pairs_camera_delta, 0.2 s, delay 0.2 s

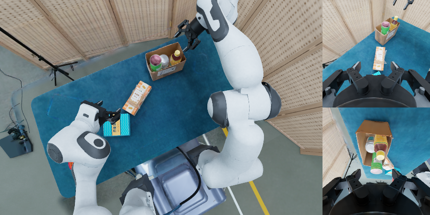R 102 -347 909, -60 41 69, 45 88 -13, 85. L -239 -4 786, 25 -43 87, 92 38 -7, 85. Camera 1101, 0 -19 -98

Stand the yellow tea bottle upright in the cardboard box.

R: position x=+2 y=+2 z=-7 rotation rx=-2.3 ry=+0.1 rz=+0.2 | L: position x=+0 y=+0 z=+0 grip=+1
